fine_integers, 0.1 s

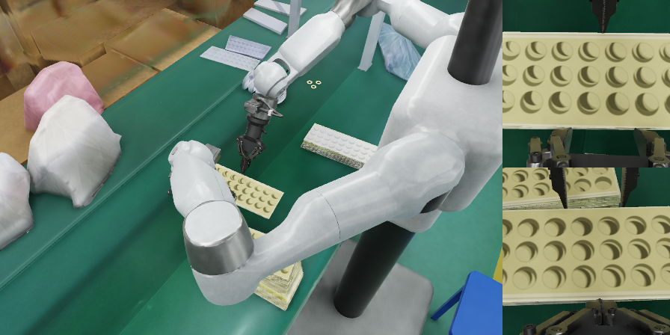R 445 80 135, -3 53 -85, 100 5 0, 0. L 438 193 139, 2 -39 -92, -100 -7 0, 63. Camera 32 686 1031, 34 -55 -76, -85 -53 0
44548,8018,13500,-18519,-19508,-5283,0,43793,19336,13944,20753,-19369,4173,6276

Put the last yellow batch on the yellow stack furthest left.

42019,11301,14316,-17884,-19524,-5498,0,41352,20370,14447,20722,-19361,4193,6254
